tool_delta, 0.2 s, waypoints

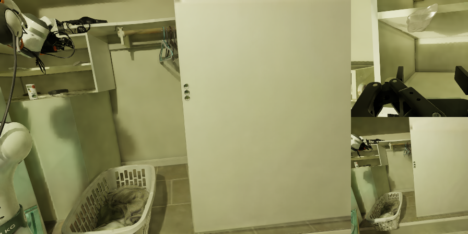R -650 -241 1140, 18 28 94, -98 -3 20, 73. Camera 859, -2 22 97, 100 9 0

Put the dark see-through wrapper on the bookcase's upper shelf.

R515495495502504497501
